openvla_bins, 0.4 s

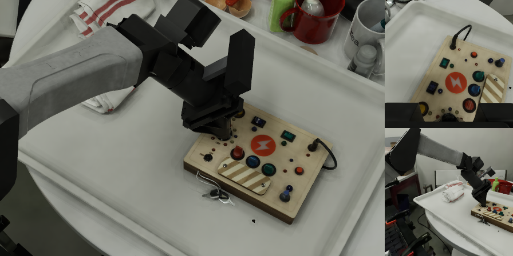R 49 -1 891, 69 46 55, -13 84 -53, 19. Camera 817, 0 -52 -86

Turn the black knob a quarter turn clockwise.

127 128 128 127 127 127 147
